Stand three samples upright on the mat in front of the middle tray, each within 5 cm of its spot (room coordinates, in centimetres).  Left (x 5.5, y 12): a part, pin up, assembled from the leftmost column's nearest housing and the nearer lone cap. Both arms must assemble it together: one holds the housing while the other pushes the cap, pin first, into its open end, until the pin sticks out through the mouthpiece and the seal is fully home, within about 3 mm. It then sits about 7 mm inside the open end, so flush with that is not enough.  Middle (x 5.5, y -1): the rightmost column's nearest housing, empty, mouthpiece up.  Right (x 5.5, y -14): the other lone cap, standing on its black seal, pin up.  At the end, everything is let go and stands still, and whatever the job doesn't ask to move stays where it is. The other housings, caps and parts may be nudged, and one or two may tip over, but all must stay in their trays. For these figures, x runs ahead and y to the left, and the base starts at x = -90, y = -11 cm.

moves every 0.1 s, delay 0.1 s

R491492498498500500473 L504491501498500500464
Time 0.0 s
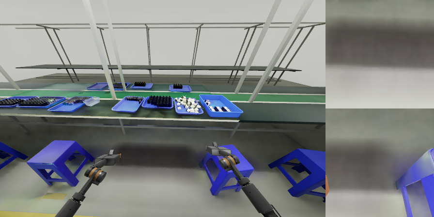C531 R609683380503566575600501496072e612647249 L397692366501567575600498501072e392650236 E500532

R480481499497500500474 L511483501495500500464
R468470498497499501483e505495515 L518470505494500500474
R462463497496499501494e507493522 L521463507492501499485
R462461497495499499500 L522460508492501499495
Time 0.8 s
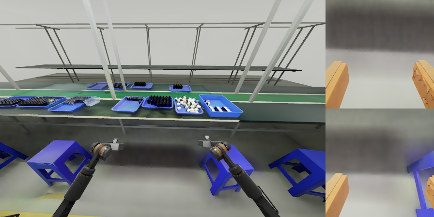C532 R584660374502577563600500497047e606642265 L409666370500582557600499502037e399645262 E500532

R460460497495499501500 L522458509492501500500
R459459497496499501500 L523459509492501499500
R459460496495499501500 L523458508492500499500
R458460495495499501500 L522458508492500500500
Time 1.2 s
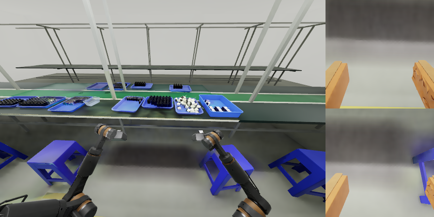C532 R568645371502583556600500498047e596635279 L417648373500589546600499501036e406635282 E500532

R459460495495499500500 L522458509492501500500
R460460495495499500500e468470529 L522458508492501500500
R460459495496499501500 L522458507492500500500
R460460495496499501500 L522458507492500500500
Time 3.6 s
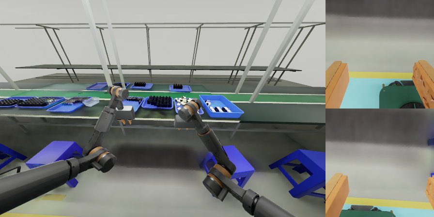C532 R535612364500591540600500500047e565606297 L435611378500598521600500500036e422597311 E500532

B519498499
B519498500
B519498500
B520498500
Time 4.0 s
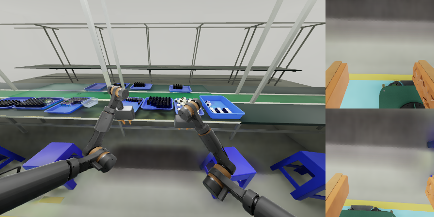C533 R538615365499591540600500500047e569610299 L437614379500598521600500500036e425600311 E500532

B520498499
B520498499
B519497499
B519497499
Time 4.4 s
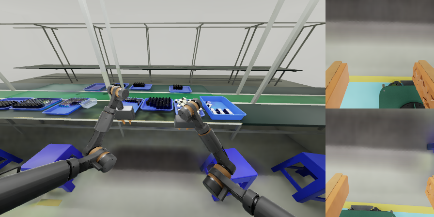C532 R534616365500591540600500500047e564611299 L433616379500598521600500500036e421602312 E500532

B519497499
B519498499
B519498500
B519498500
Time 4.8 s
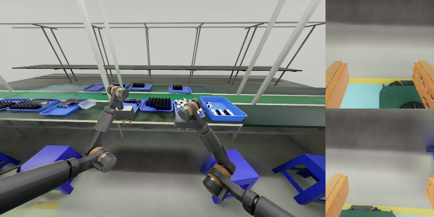C532 R535614367500591540600500500047e566609301 L434614381500598521600500500036e422600313 E500532

B519498499
B520498499
B520498499
B520498499
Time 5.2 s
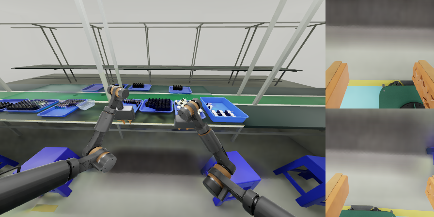C532 R536613366499591540600500500047e567608300 L436613380500598521600500501036e423599312 E500532

B520497500
B519497500
B519497499
B519498499
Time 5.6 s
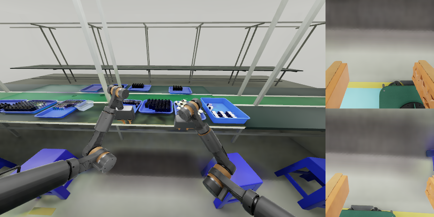C531 R535611367499591540600500500047e566606301 L434611380500598521600500501036e422597313 E500532

B519498499
B519498499
B519498500
B519498500
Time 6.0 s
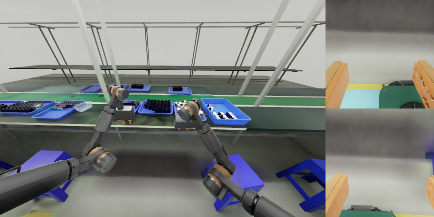C532 R534616366500591540600500499047e564611299 L434616381501598521600500499036e421602314 E500532

B519498499
B520498499
B520498499
B520497499
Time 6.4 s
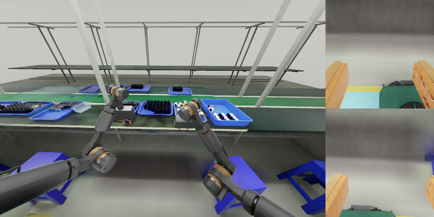C532 R534613365500591540600500499047e564608299 L433612380500598521600500500036e420598313 E500532

B519497499
B519497500
B519498500
B519498499
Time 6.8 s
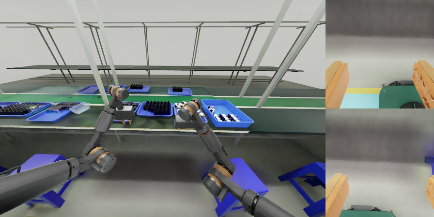C532 R532613366500591540600500499047e562608299 L431613380501598521600500500036e418599313 E500532

B519498499
B519498499
B519498500
B520498500
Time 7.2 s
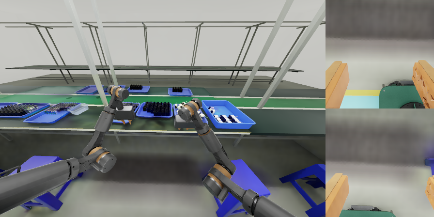C532 R536612366499591540600500500047e567607300 L436612380500598521600500500036e424597313 E500532

B520498499
B520498499
B520498499
B519497499
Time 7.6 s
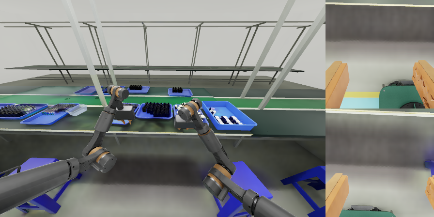C532 R536613366500591540600500500047e567608300 L436613380500598521600500500036e423599313 E500532

B519497499
B519497499
B519498500
B519498500
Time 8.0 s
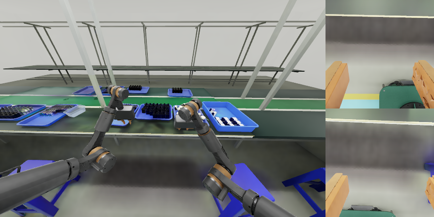C532 R537611365499591540600500500047e568606298 L437611378500598521600500500036e425597311 E500532

B519498499
B519498499
B520498499
B520498500
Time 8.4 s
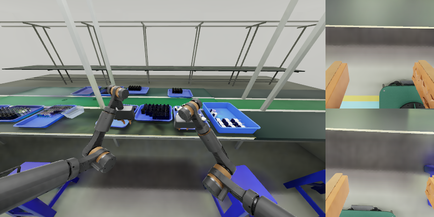C531 R537612368499591540600500502047e569607302 L437612380500598521600500502036e425597313 E500532

B520498500
B519498499
B519497499
B519497499
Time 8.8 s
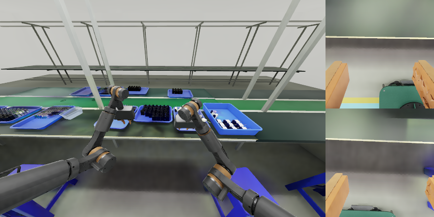C532 R536612364500591540600500500047e566607298 L435611378500598521600500500036e423597311 E500532

B519497499
B519498499
B519498500
B519498500
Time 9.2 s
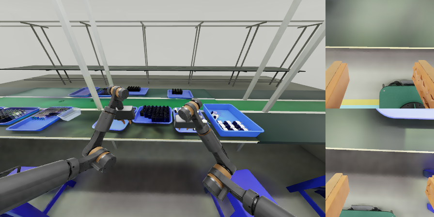C532 R534615365499591540600500501047e565610299 L433614378500598521600500501036e422600311 E500532

B520498499
B520498499
B520498499
B519498500
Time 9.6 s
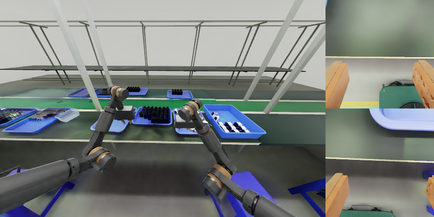C532 R536614365500591540600500500047e567609299 L436613379500598521600500500036e423599311 E500532

B519498499
B519498499
B519497499
B520497499
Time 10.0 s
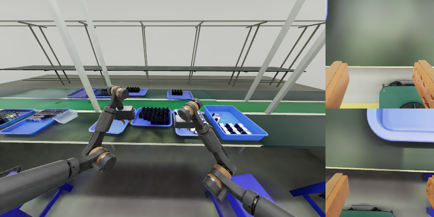C532 R541613368500591540600500500047e571607301 L440612382500598521600500500036e428598315 E500532

B520497500
B520498500
B519498499
B519498499
